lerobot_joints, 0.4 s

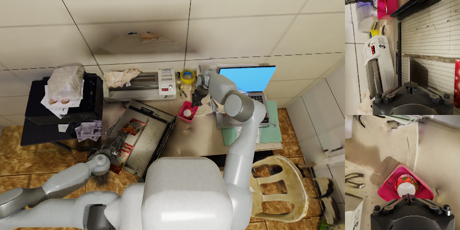R joints 47 76 -129 60 -113 -7 54, 587 -152 109, -5 20 -98, -96 -28 -1, 0. L joints 64 -4 14 -125 25 21 -4, 411 250 118, 76 -34 -55, -50 22 -84, 1. Camera 41 -11 1234, 40 -1 -92, -1 -100 1
{"right_j1.pos": 46.9, "right_j2.pos": 75.8, "right_j3.pos": -129.4, "right_j4.pos": 59.6, "right_j5.pos": -112.7, "right_j6.pos": -7.4, "right_j7.pos": 53.7, "right_grip.pos": 0, "left_j1.pos": 64.5, "left_j2.pos": -4.0, "left_j3.pos": 14.3, "left_j4.pos": -124.6, "left_j5.pos": 24.7, "left_j6.pos": 21.4, "left_j7.pos": -3.8, "left_grip.pos": 1}

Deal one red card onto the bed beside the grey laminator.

{"right_j1.pos": 46.9, "right_j2.pos": 75.8, "right_j3.pos": -129.4, "right_j4.pos": 59.6, "right_j5.pos": -112.7, "right_j6.pos": -7.4, "right_j7.pos": 53.7, "right_grip.pos": 0, "left_j1.pos": 66.5, "left_j2.pos": -8.8, "left_j3.pos": 16.9, "left_j4.pos": -119.0, "left_j5.pos": 29.0, "left_j6.pos": 20.5, "left_j7.pos": -7.0, "left_grip.pos": 0}
